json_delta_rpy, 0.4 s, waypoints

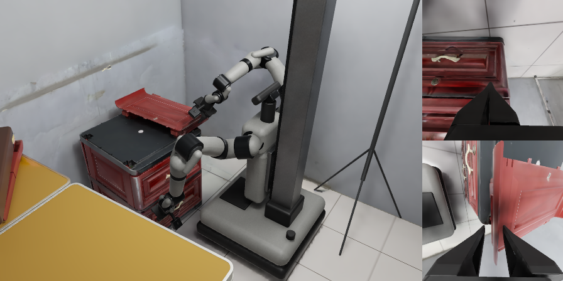R 324 45 578, 49 8 -87, 87 -1 49, 34. L 302 385 240, 56 -6 -83, 9 100 -1, 0. Camera -600 1236 1483, 48 -67 -56, -82 -58 0

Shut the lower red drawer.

{"right": {"position": {"x": -26.3, "y": -4.7, "z": 51.7}, "rotation": {"roll": -0.3, "pitch": 0.4, "yaw": 0.0}, "grip": 0.39}, "left": {"position": {"x": -1.4, "y": 0.4, "z": -0.4}, "rotation": {"roll": -0.1, "pitch": 0.3, "yaw": 0.2}}}
